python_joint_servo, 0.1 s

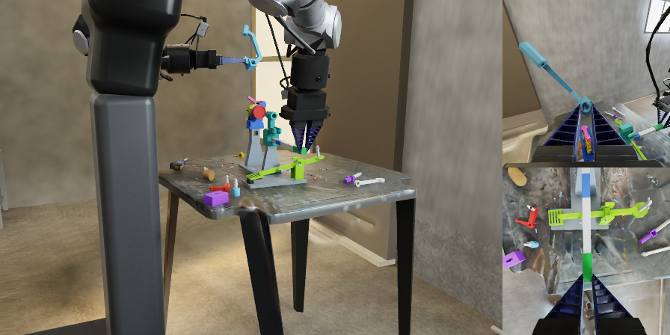R joints -54 -64 63 -103 -76 63 -128, 349 -197 121, 3 26 -96, 100 -4 2, 16. L joints 15 60 -45 -144 -83 44 -11, 327 144 342, 94 -33 4, -32 -95 -4, 20. Camera -218 -1180 325, 39 90 -22, 92 -40 0
right.servo_j([-0.942, -1.122, 1.100, -1.803, -1.331, 1.104, -2.229])
right.gripper.move(0.016)
left.servo_j([0.262, 1.042, -0.789, -2.505, -1.453, 0.772, -0.189])
left.gripper.move(0.020)

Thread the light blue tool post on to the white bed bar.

right.gripper.move(0.000)
left.servo_j([0.267, 1.030, -0.845, -2.483, -1.491, 0.748, -0.107])
left.gripper.move(0.000)
